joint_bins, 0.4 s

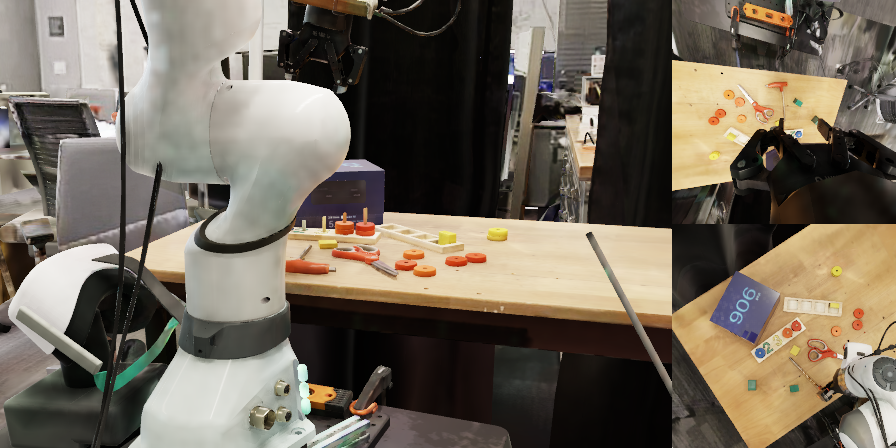R joints 9 -24 -1 -134 13 110 -9, 417 107 278, -2 22 -98, -21 95 22, 58. Camera -705 -440 340, 89 40 -21, 41 -91 0

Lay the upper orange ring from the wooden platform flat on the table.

131 156 128 150 122 131 98 183
